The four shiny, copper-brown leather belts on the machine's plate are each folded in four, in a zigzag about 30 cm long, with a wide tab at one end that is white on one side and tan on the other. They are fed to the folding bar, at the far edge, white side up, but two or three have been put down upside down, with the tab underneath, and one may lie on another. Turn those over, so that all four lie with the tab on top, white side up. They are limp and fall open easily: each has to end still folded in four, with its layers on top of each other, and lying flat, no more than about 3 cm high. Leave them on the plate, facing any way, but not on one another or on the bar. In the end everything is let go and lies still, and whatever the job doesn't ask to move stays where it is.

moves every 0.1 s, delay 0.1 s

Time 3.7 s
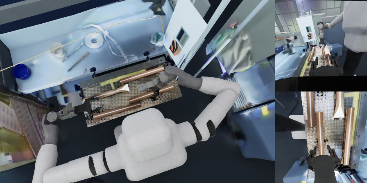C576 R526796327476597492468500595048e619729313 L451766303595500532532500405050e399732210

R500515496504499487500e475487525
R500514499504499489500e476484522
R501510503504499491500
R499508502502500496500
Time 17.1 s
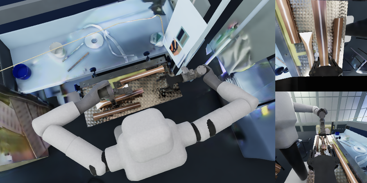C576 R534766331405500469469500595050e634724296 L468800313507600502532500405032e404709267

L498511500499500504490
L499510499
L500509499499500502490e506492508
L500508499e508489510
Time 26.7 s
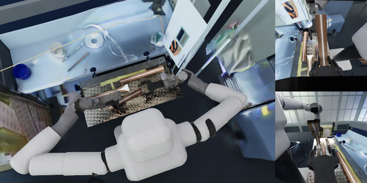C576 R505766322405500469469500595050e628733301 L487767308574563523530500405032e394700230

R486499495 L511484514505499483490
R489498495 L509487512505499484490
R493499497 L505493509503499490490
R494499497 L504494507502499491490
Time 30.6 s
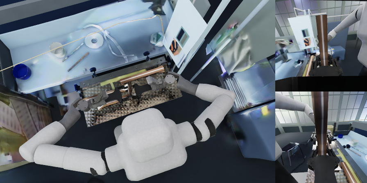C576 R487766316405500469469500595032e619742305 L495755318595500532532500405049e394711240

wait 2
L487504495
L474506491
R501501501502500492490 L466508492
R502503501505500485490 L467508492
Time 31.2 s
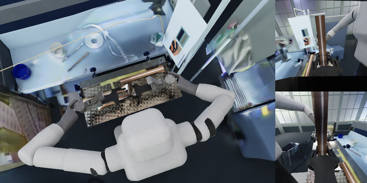C576 R487766316405503469469501595032e620741305 L489757315595500530530500405049e394711236

R505500502507500483490 L467508492
R507501502507500483490 L468508492
R510503501507500483490 L470508492
R512504499507500483490 L471508492
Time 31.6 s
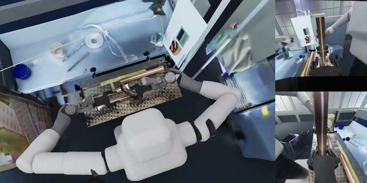C576 R490769316409529470469501595032e623733307 L476760311595500530530500405049e393711230

R515505497507500483490 L472507493
R516507496506499483490 L474506494
R517509495506499483490 L476506494
R518510494507500483490 L477506494
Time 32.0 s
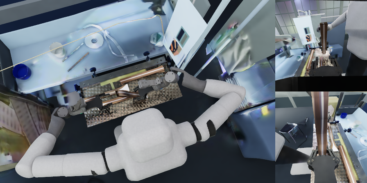C576 R496773315420554473469501595032e625728307 L466762308595500530530500405049e393711226

R519512493507500483490e500497502 L480506494
R518513494506500483490e496500505 L482505495
R515514494505499483490 L484504495
R514515494506499483490 L485504496
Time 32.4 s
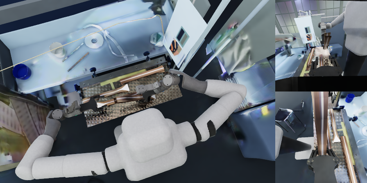C576 R505780312437575480470501595032e624726309 L458764305595500531531500405049e393711224

R512515495506499483490 L487504497
R511516496506499483490 L488503497
R507518499506499483490 L491502497
R506519500506499483490 L492502498
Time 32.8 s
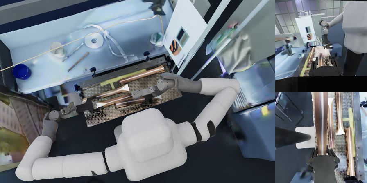C576 R511787311459590487470500595032e617725316 L454765304595500531531500405049e393711223

R503520501506499483490 L494502498
R502520504507499482490 L495502499
R504521510509499480490e435436535 L497501499
R505519511509499482490e436449524 L498501499
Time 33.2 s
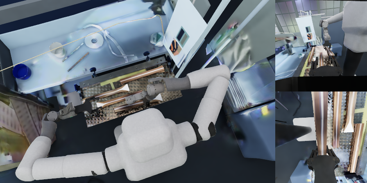C576 R512796309482598491470503595032e601714329 L452765303595500531531500405049e393711223

R502513510508499488490 L498500499
R500510506504499493490
R500510503501499496490e481489502
R501509502501500497490e484486501
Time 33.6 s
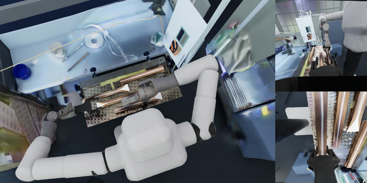C576 R513802311497600498469501595032e584703334 L451765303595500531531500405049e393712223

R501507504502500498490
R500507503502500498490
R500506502e486487500
R501506500e484482499
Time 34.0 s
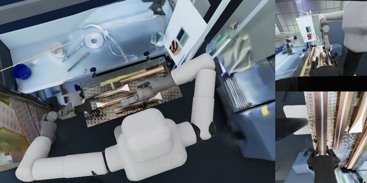C576 R513805311499600499469500595032e579700335 L451765303595500531531500405049e393711223

R501504505
R501503504
R500501502e495495499
Re496495499
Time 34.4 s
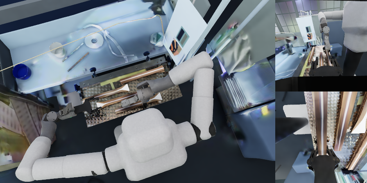C576 R513806311500600500469500595032e576696335 L451765303595500531531500405049e393711223

R500499503
R500499503
R500499502
hold
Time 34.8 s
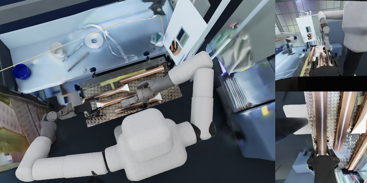C576 R513806311500600500469500595032e575695334 L451765303595500531531500405049e393711223

hold
R500500501500500500514
R500500501500500500514
R500500500500500500512
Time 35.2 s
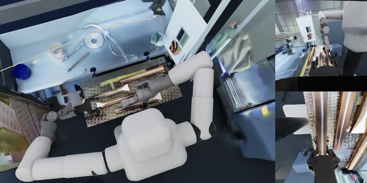C576 R513806312500600500469500595037e575695334 L451765303595500531531500405049e393711223

hold
hold
hold
hold
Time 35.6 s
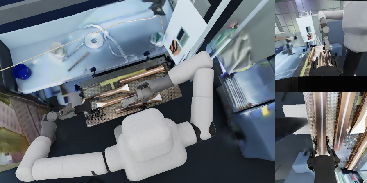C576 R513806312500600500469500595044e575694334 L451765303595500531531500405049e393711223

R500493500
R500486500
R499476501e498471494
R499470501e498463491
R497471519500499504500
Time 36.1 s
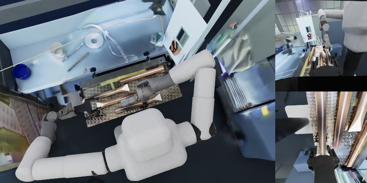C576 R513800311500600499470501595044e576689333 L451765303595500531531500405049e393711223

R496474532498499508500
R496484540498502509500
R496492540499502508500
R497497536498501506500
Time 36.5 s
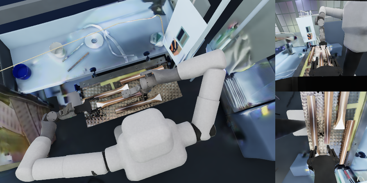C576 R511791322490599496468500595044e584681330 L451765303595500531531500405049e393711223

R497499536498501506500
R497501538499501507500
R497502538498501507500e514517503
R499503523498501504500e511518503
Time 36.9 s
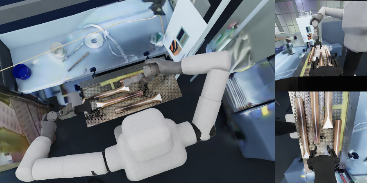C576 R509791337481598494467500594044e588681329 L451765303595500531531500405049e393711223

R497505522498502504500
R496505525498500506500
R498506529498501505500
R500506521498501503500e505517503
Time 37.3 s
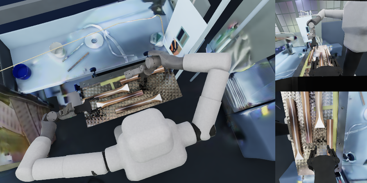C576 R508792347474596491468500595044e590687330 L451765303595500531531500405049e393711223

R499505517499500503500e506517503
R498505512498501504500
R499504512499501504500
R500503510499501503500
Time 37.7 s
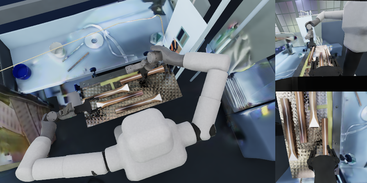C576 R507794354469595490468500595044e591692331 L451765303595500531531500405049e393711223

R500503508
R500503507499500502500
R499503506
R499503507499500502500
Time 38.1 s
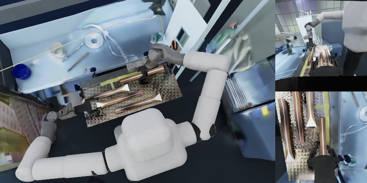C576 R507795357466593489468500595044e591694332 L451765303595500531531500405049e393711223

R499502505
R500501502
hold
hold
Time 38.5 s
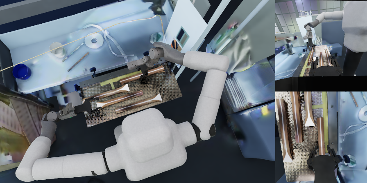C576 R507796359465593488468500595044e590694332 L451765303595500531531500405049e393711223

hold
R503504500502500493500
R506507500505500486500
R506508501506499484500
R507509501506499484500
R506510502506500483500
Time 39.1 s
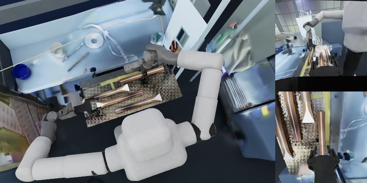C576 R510799359483598494468500595044e583692333 L451765303595500531531500405049e393711223

R504510502506499484500e471505503
R501510501504499491500e485511503
R499511498
R500509500
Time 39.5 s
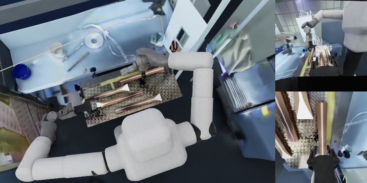C576 R511803359500600500467500595044e574694334 L451765303595500531531500405049e393711223

R500508500
R500508500
R500508500
R500506500
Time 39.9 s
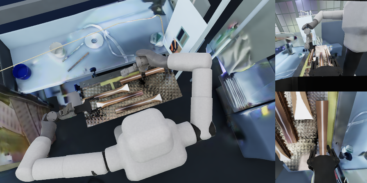C576 R511806359500600500468500595044e573696335 L451765303595500531531500405049e393711223

R500503500
hold
hold
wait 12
R500501500500500500460
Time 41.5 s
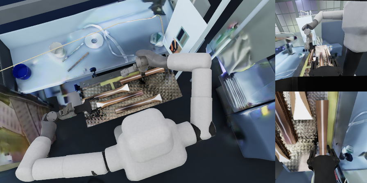C576 R511807359500600500468500595045e573696335 L451765303595500531531500405049e393711223

R500501500500500500460
R500501500499500500468
R500501499499500500469
R501501499500500500469
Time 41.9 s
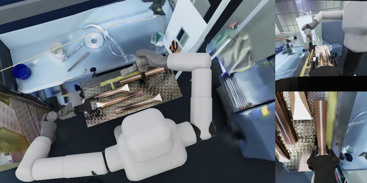C576 R511807359500600500468500595032e573696335 L451765303595500531531500405049e393711223

hold
R500488500499500502490
R500475500498500504490
R498466502497501511490 L513500504
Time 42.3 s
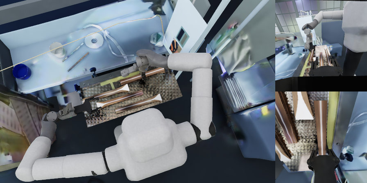C576 R511805359499600499467501595032e575696334 L451765303595500531531500405049e393711223

R495464502496501517490e543495494 L526500508
R494466500495501519490e544501492 L534500508
R490466497494501519490 L534500507
R489467492494500518490 L532499507e500505508
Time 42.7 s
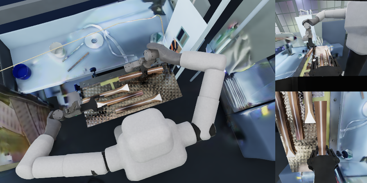C576 R509792358476597492468500595032e590694332 L460766307595500532532500405049e393712225

R489467489495500518490 L531499506e500506508
R490469482494501518490 L529499507
R489470479494501518490 L528499506
R494482487497500511490 L517499503
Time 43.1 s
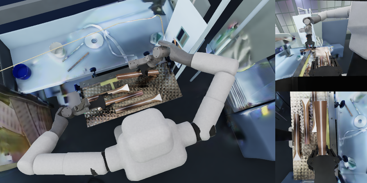C576 R504780351452586484468500595032e602695328 L472766310595500532532500405049e393713229

R494484485497500511490 L515499502
R490479478495500515490 L518500504
R494484483496501511490 L516499502
R494485482497501511490e518513490 L514499502
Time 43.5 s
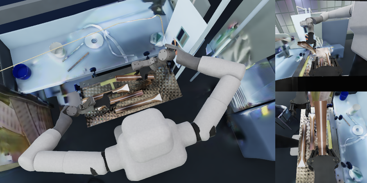C576 R501773344438576479468500595032e610698324 L478766312595500532532500405049e393714232

R491480475496500515490e521515487 L515500503
R494485480496500511490 L512499502
R494487480496500511490 L511500502
R491482474495500516490 L512500503
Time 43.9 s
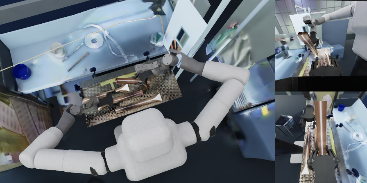C576 R498767335426563476468500595032e617702320 L482766313595500532532500405049e393714235

R496489481496500510490 L510499500
R496490483496500510490 L508499500
R493486481496501514490 L508500501
R496491483496500510490 L507500501
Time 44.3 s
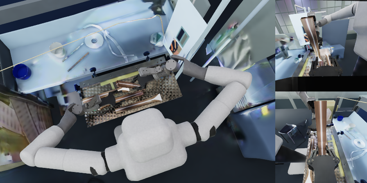C576 R495762327416547472468499595032e621705317 L485766314595500532532500405049e394714236

R497493486496500509490 L505499500
R496492487496500511490 L505499500
R497494488496500510490 L505500500
R498496491497501507490 L504500500
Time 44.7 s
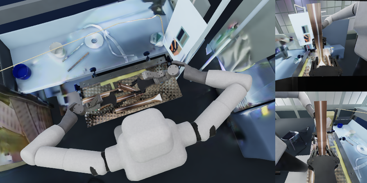C576 R493759321410532470468500595032e622708315 L487766314595500532532500405049e394715237

R498496493497501507490 L503500500
R498496494497500508490 L503499500
R498497495497500508490 L503499500
R497497495497500509490 L503499500
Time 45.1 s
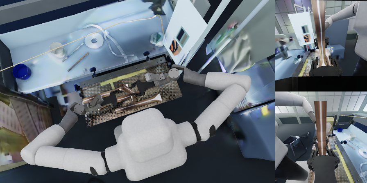C576 R492757318407520469469500595032e623711315 L487766314595500532532499405049e394715238

R498498497498500505490e500510499 L502500500
R498499499497500509490e497515500
R498495500495501516490
R499501499496500509490
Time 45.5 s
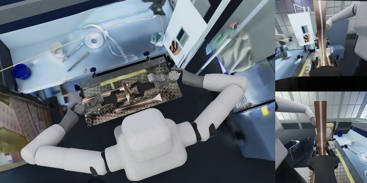C576 R491755316405505469469499595032e622715315 L488766314595500531531500405049e394715238

R500502500
R500499501
R499498501
R499498501
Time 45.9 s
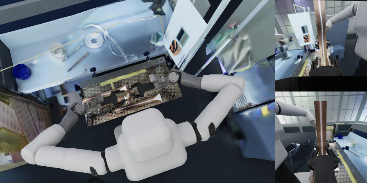C576 R490756316405500469469500595032e620718316 L488766314595500531531500405049e394715239

R500498501
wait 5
L512500503
L523500506
L526499505
L522499505
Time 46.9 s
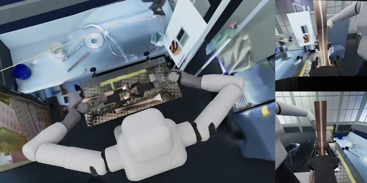C576 R490756316405500469469500595032e620718316 L493766316595500532532500405049e395716242

L513500502
L507500500
L502500500500500500460
L501499499500500500460
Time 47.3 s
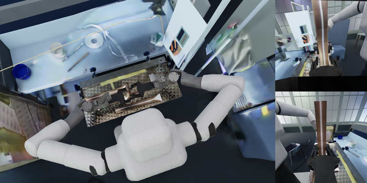C576 R490756316405500469469500595032e620718316 L498766317595500531531500405043e396716245

L500499499500500500463
L500500500500500500469
L500500500500500500468
L500499500500500500468
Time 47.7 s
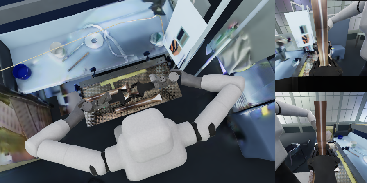C576 R490756316405500469469500595032e620718316 L498766317595500531531500405032e396716245

R500500500500500500519
R500500500500500500519
R500501500500500500517
hold
hold
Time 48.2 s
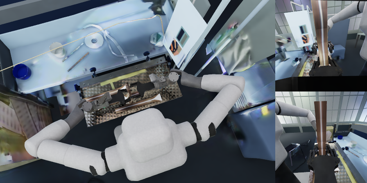C576 R490756316405500469469500595049e621718315 L498766317595500531531500405032e396716245

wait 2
R513499505
R526498509
R532498514 L498501501497500507490
R531498513 L496502502495500515490
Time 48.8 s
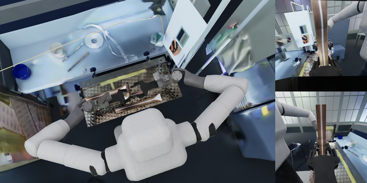C576 R497755318405500468468500595050e624716313 L498766317595503531531499405032e395715245

R531498512 L491500506496500518490
R530498512 L487500510496500518490
R529498512 L481501516495500518490
R528498511 L478501519495500517490
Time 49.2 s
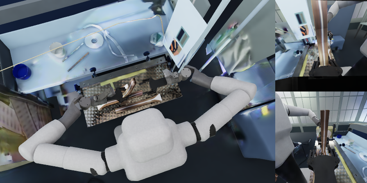C576 R509754322405500468468500595050e630714307 L494768320591529530531499405032e394708242

R526498511 L475502524496500517490
R524498510 L474504525496500518490
R514499507 L484502517498500511490
R513499506 L484503516498500510490
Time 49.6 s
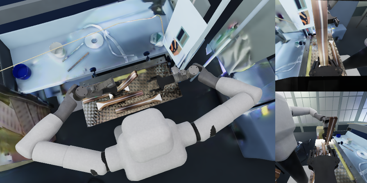C576 R519753325405500468468500595050e633712302 L484770328581551527532500405032e396702245

R516498506 L476509519495500514490
R513498507 L481505518497500511490
R511498506 L481507517497500512490
R514498506 L476513518495501516490
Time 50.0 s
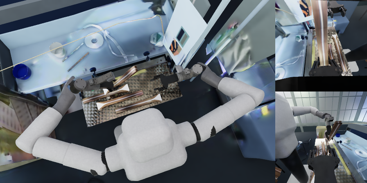C576 R524753327405500468468500595050e634711300 L476772334572565524532500405032e398698251

R511499505 L483508515497500511490
R509498505 L484510513497500511490
R511498504 L478516513495500516490
R512498506 L478519512494500518490
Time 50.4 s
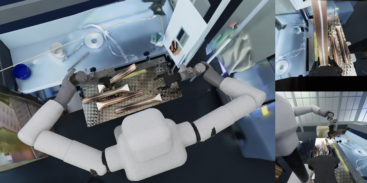C576 R529753328405500468468500595050e635710299 L469777340558579519531500405032e402694258

R511499505 L481520508494500518490
R508499504 L485522502494500519490
R507499504 L489523499494500519490
R506498503 L493525499494501518490e519501525
